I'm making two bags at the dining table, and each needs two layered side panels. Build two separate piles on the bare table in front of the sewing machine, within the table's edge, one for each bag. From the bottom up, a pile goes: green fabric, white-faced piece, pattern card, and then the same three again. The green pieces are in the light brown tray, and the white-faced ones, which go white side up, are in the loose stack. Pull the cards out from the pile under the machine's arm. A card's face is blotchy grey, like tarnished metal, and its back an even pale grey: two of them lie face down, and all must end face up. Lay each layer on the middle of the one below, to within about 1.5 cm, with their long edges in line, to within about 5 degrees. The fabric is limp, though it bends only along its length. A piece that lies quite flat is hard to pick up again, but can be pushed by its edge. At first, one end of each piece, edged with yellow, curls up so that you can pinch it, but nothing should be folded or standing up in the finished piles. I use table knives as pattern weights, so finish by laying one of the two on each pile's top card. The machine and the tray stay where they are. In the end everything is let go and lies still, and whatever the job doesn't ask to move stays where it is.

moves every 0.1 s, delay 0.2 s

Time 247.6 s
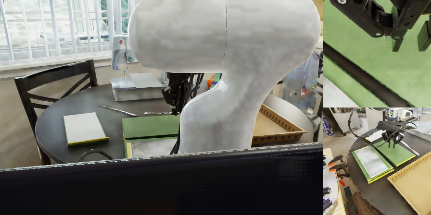C520 R516589484499600500432499426027e524442401

R463492475500485499500
R469493478500488499500
R468493478501488499500
R467493477501487499500
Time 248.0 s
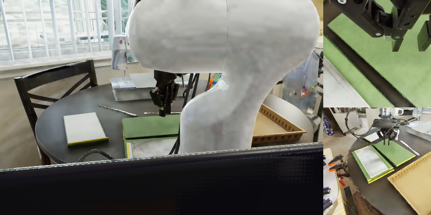C520 R506588480500600499443499418027e522441400

R463494476501485499500
R471494479500488499500
R469494478500488499500
R468495478500487499500
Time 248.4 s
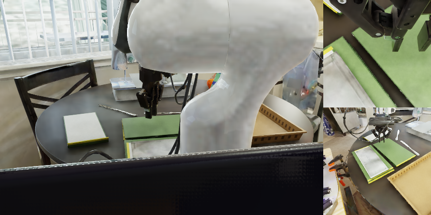C520 R494588475500600500454500411027e519440398

R464496477500485499500
R472496480500488499500
R471497479500487499500e485495489
R469498479500485499500e485496490
